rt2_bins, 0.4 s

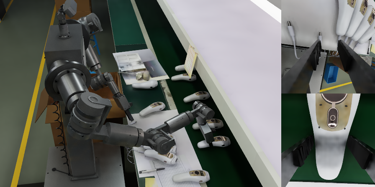R 707 -232 32, 34 0 -94, 2 -100 0, 60. L 266 -27 101, 42 -37 -83, 17 -87 47, 29. Camera 103 -1553 1337, 12 82 -56, 99 -14 0

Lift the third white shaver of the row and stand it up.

0 110 128 145 128 128 128 99 128 128 128 128 128 128 182
